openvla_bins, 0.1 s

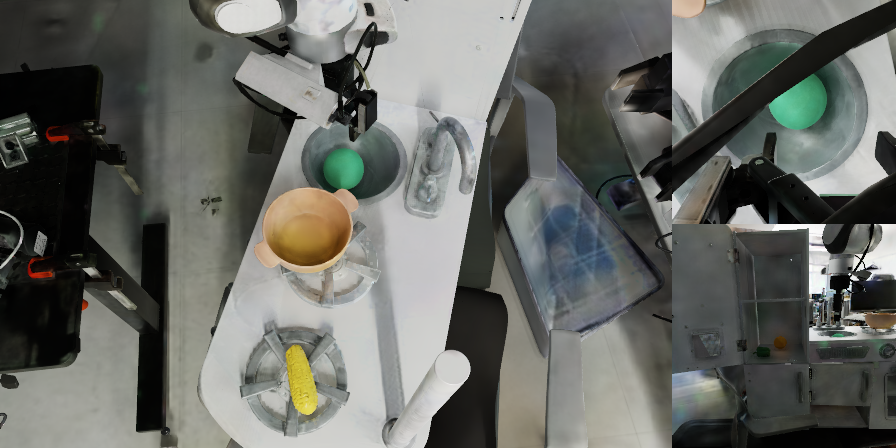R -4 -146 867, 7 47 88, -81 -48 33, 71. Camera 1038, 0 -46 -89

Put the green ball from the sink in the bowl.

128 128 128 128 128 128 214
